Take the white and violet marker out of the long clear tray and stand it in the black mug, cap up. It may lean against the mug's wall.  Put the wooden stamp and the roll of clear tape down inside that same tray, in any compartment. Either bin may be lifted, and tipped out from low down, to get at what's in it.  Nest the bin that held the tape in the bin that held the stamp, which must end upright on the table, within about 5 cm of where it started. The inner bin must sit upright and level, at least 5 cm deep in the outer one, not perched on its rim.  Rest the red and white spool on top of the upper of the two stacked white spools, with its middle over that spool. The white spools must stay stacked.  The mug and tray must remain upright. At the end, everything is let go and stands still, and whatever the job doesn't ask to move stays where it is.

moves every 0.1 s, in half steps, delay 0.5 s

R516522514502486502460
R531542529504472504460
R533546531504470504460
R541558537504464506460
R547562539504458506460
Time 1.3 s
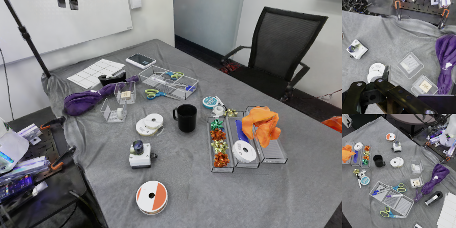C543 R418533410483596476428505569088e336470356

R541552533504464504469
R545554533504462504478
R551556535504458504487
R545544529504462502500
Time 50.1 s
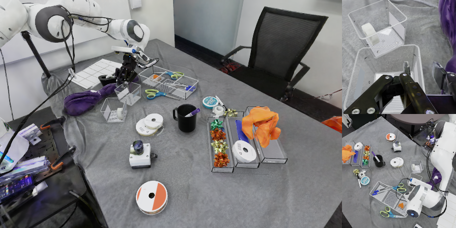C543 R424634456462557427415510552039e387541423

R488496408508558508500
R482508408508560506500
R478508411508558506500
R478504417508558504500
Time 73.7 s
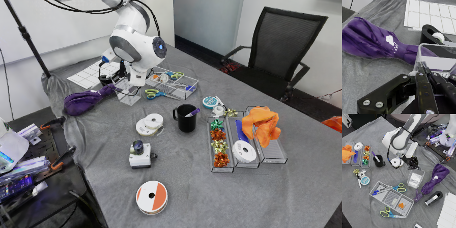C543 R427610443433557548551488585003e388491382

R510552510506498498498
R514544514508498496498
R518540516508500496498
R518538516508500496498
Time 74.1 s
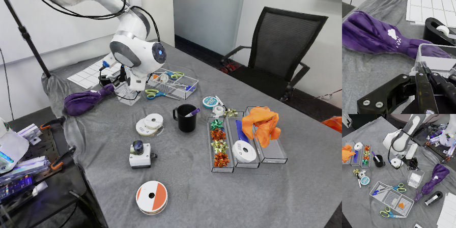C543 R426617442434558547552490585003e390493383

R518538516508500496498
R518538516508500496498
R518538516508500496498
R518534516508498496498
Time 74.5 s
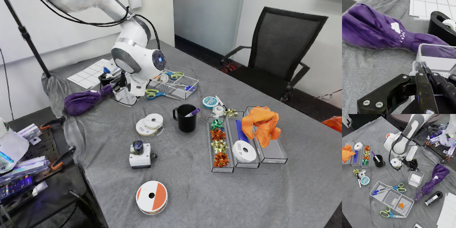C543 R425622441433558547551490585003e392495384

R518530516508498496498
R518524516508500496498
R518520514508500496498
R518518514508500498498
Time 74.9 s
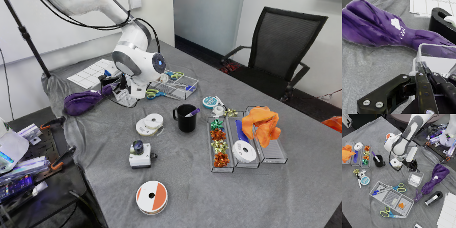C543 R425625441434558547552490585003e393497385

R518518514508500498498
R516516512506500498498
R512514508
R508506504
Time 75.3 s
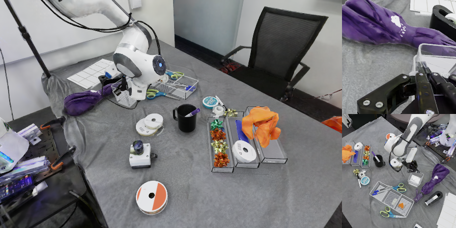C543 R425627441433558547551490585003e394498385

R504500500
hold
hold
hold
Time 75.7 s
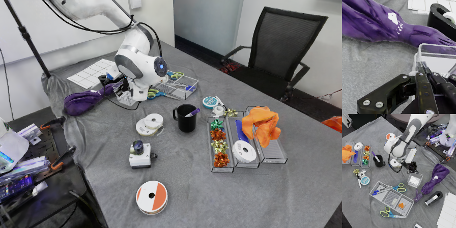C543 R427629443434558548551487585003e395500386

R496498500
R496498500
R496498500
R496498500
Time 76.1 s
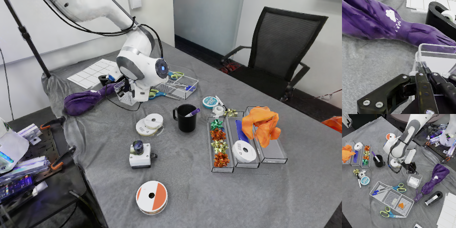C543 R428629443434557549551487585003e396501386

R496498500
R498498498
R498498498
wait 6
R498498498500500500534
R498498498500500500534
R498498498500500500531
R498498498500500500522
R498498498500500500513
R498498498498500500505
hold
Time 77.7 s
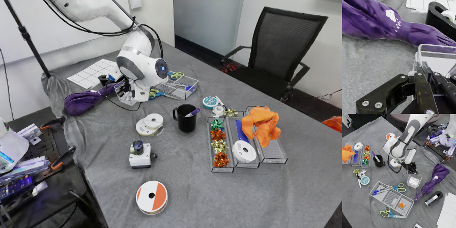C543 R428629443434557549551486585015e396501386

hold
hold
hold
hold
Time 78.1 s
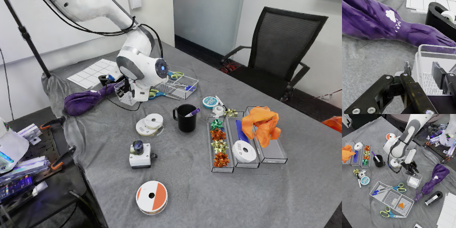C543 R428629443434557549551486585037e396500386

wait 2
R506456494
R512408490
R517400462500502498519
R522408439500504498519
R518432420500504498515
R516462406500506500506
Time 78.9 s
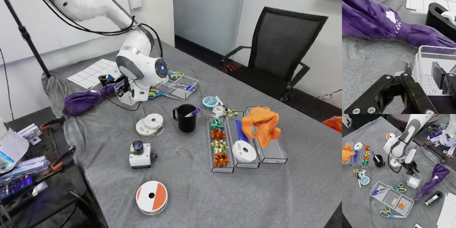C543 R428628443434557549552487585037e395499385

R515486402500506500500
R515498402502506498500
R508502428
R510500428504502496500
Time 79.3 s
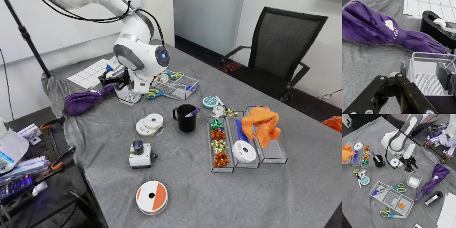C543 R432615437437559550553486584056e391493381

R512500424504502496500
R516498414504502496500
R514496430506500496500
R514496426506500496500
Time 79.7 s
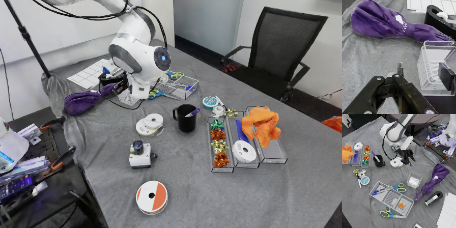C543 R436614423440561553558487580055e390490376

R516496422506500494500
R518496412504502494500
R514494430506500496500
R514492426506500496500
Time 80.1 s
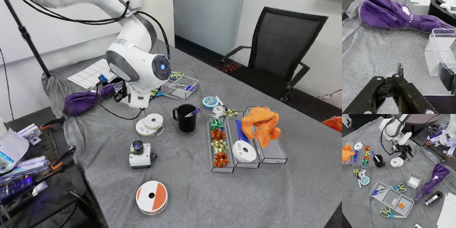C543 R439614412444562555561487578055e390490372

R516494424506500494500
R520494414504502494500
R518494430504500494500
R520494426504500496500
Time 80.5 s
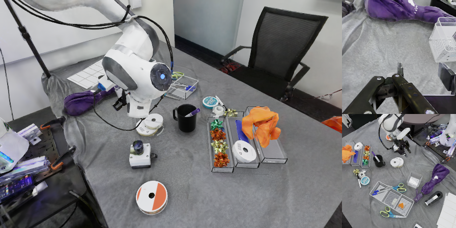C543 R442614401447563557564486576055e391490369

R524494423504500494500
R528494413504500494500
R526496429504498496500
R526498425504498496500
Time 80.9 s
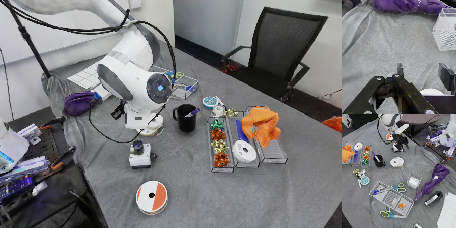C543 R445614390451564559567484573055e391489365

R528502421504498496500
R532506411504500496500
R528508427504498496500
R530512423504498496500
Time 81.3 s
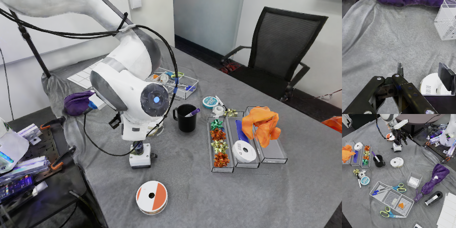C543 R447613378455565561570483570055e392489361

R530512419504498496500
R534512409504498496500
R528512423
R528518421504496498500
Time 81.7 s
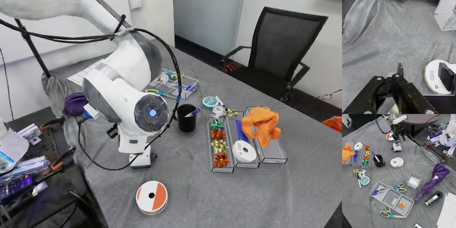C543 R450612367459566563572481567055e392490358

R530526417502498498500
R532532409502498496500
R528530427
R528538427504496496500
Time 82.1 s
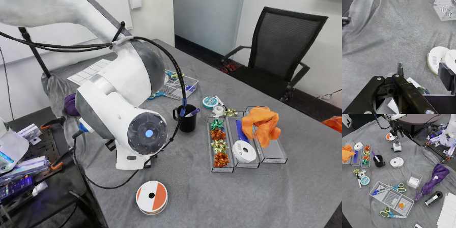C543 R454612356463567565574479564055e395492354

R528546427504496496500
R532554419504498496500
R528546435506498498500
R530554437506498496500
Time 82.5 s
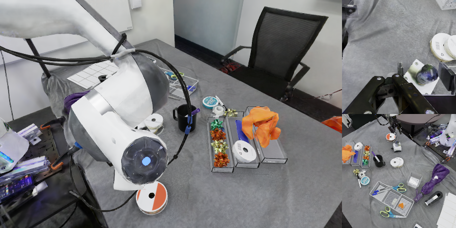C543 R457615345467568565576479561055e398496350

R532562439508498496500
R536568439508500494500
R533562451508498494500
R531558457508498494500
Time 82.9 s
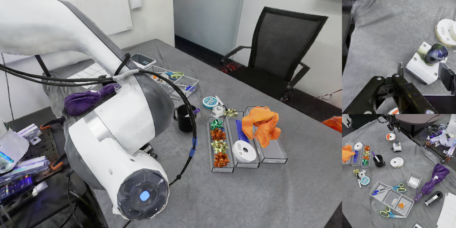C543 R459620334469569565577479560055e401501345

R529552465508498494500
R529546471508498494500
R527540475508498494500
R525536479510498494500
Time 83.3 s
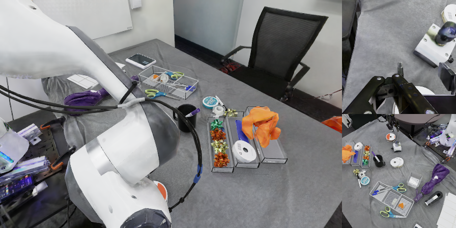C543 R461627325471570565579479558055e405508341

R524532485510496494500
R522528487510496494500
R520528489510496494500
R520526491508496494500
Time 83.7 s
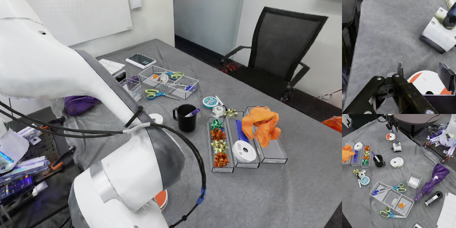C543 R463633319472570565579479557055e408513337

R518526490508496494500
R516524494508496494500
R516520498510496494500
R514516500510496494500
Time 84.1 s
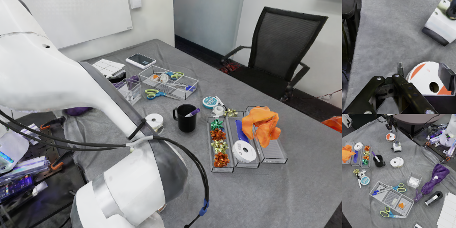C543 R464635317473570566580478556055e409517335

R514514502510496494500
R514512504510496494500
R514512504510496496500
R510512502508496496500
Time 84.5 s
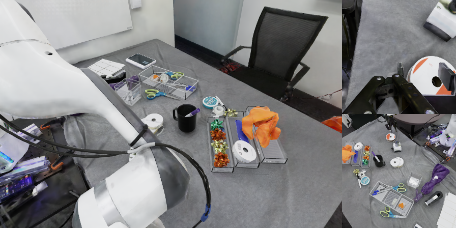C543 R464637315473571566580478556055e410519334

R508512500
R504506498
hold
R502496500
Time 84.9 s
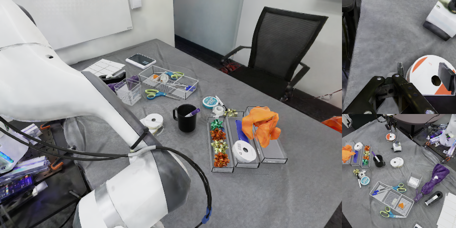C543 R465637315474569567579476556055e410520333

R500494502
R498496502
R496498502
R496498502
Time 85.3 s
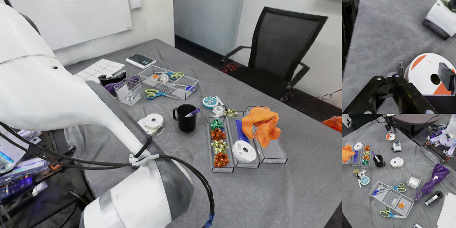C543 R466639315473568568578474557055e411523332

R496498502
R496498502
R496498502
R496498502
R496498502
R496498502
R498498502
R498496502
R500496502
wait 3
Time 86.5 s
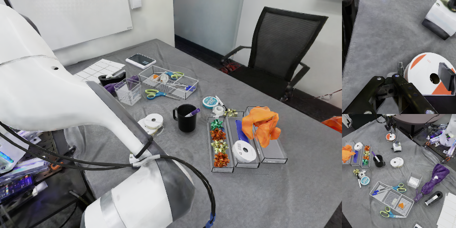C543 R466639315473568569578473557055e411523332

hold
hold
R500504498
R500504496
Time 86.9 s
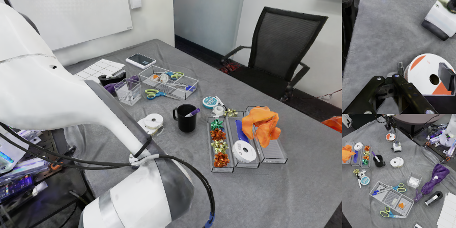C543 R466638315474568569578473556055e411523332

R500504496
R502510498
R504518500
R506524502
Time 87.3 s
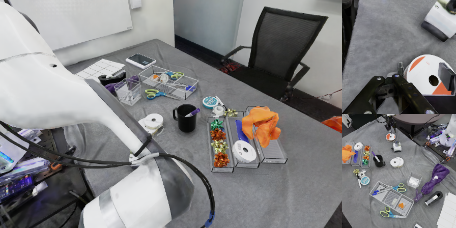C543 R466638316474568569578473556055e411523332

R508530504
R508536506
R510538504
R510532502
R510524500
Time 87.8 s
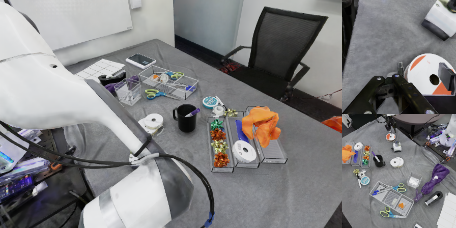C543 R466639316474568568578473556055e411523332

R512516498
R514512498
R514510498
R516516498
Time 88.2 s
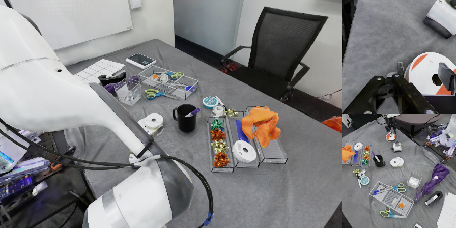C543 R466643317473568568578474557055e411524332

R514522498
R512522498
R510524500
R510524500
R510520498
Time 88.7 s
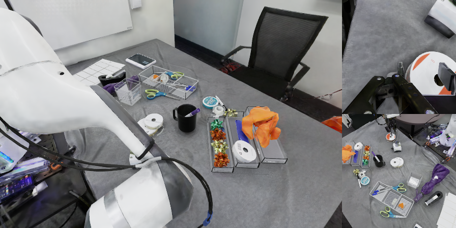C543 R466643317474568568578474557055e412525332

R510514498
R508508496
R508506496
R506504496
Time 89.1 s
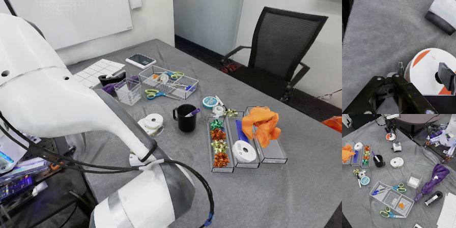C543 R467646317473568568578474557055e412527332

R506504496
R504502498
hold
hold
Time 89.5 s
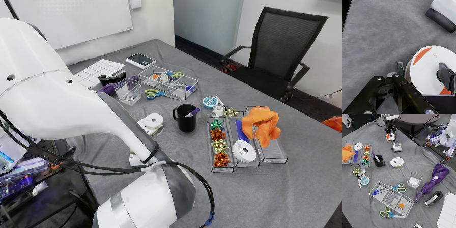C543 R467647317473569568578474557055e413528332

hold
hold
hold
R498498502500500502460
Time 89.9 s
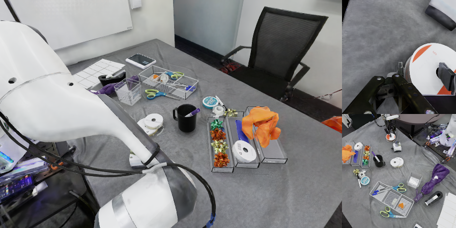C543 R468648317474568568578474557055e413529332

R498498500500500500460
R496500500500500500460
R494506498498500500460
R494506500498500500460
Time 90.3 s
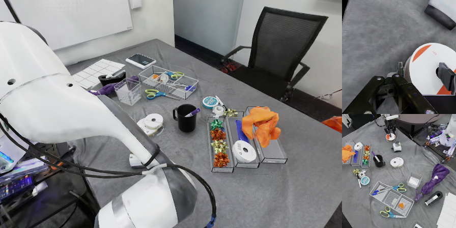C543 R468648317474568568578474556055e413529331

R494506500498500500460
R494506500
R494506500
R494506500
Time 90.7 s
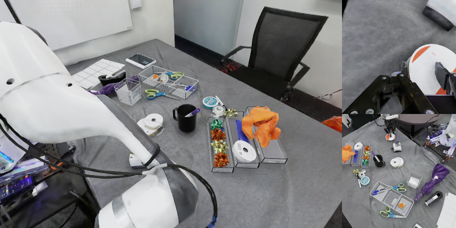C543 R469647317474568569578473556045e413529331

R494506500
R494468500
R494432500
R494394500
R494360502
R490376506
R486408510
R482446512
R478470511500496504490
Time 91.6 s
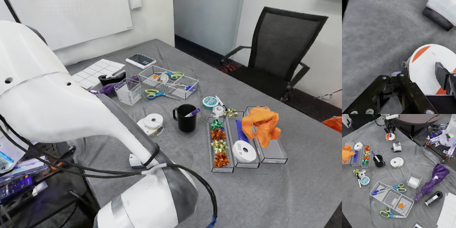C543 R469645316475568569579473555045e412527331

R480478511500496506490
R486478508
R494478504
R500482500
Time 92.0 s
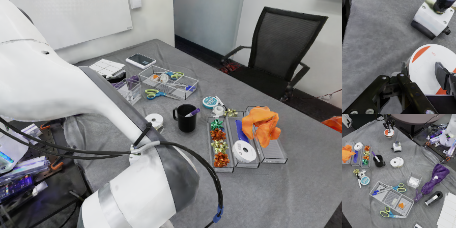C543 R471632316477569568579472555045e410520333

R502490498
hold
R500504498
R500506500
